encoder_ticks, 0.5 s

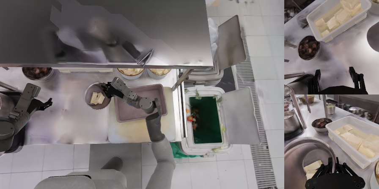R joints 18 19 -12 -108 12 45 47, 480 -9 219, 47 83 -30, 86 -50 -4, 6. L joints -129 78 106 -133 -143 56 62, 405 247 297, 68 -3 -73, -35 -89 -29, 71. Camera 225 -158 1054, 24 -5 -97, -1 -100 5
2255,2268,1908,814,2187,2559,2588,6,580,2934,3255,529,421,2686,2753,71

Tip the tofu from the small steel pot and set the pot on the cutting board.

2046,2249,2211,699,2257,2551,2507,0,580,2934,3255,529,421,2686,2753,72
